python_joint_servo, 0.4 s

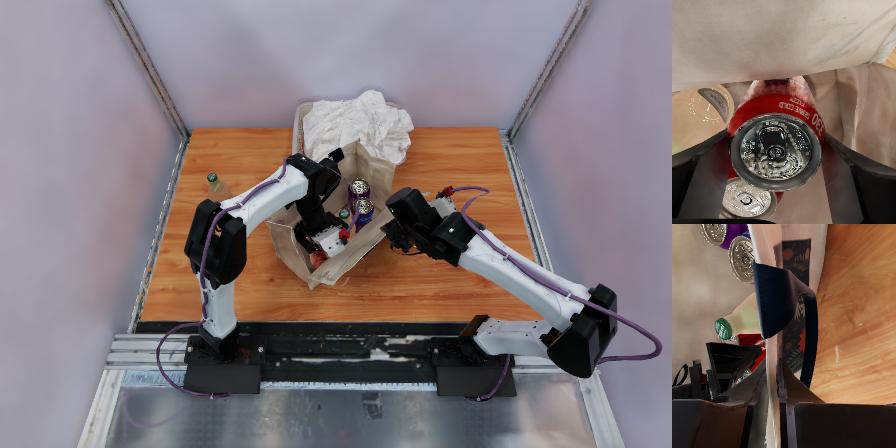R joints 47 69 60 -44 22 90, 246 -92 206, 65 14 -74, -55 -57 -60, 5. L joints -37 110 93 -81 24 110, 250 73 119, -36 -25 -90, -57 82 0, 66. Camera -184 13 970, 50 2 -87, 1 -100 -2
right.servo_j([0.813, 1.199, 1.054, -0.775, 0.390, 1.569])
right.gripper.move(0.005)
left.servo_j([-0.643, 1.927, 1.617, -1.411, 0.415, 1.924])
left.gripper.move(0.066)

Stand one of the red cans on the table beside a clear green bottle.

right.gripper.move(0.000)
left.servo_j([-0.571, 1.730, 1.939, -1.623, 0.497, 1.461])
left.gripper.move(0.025)
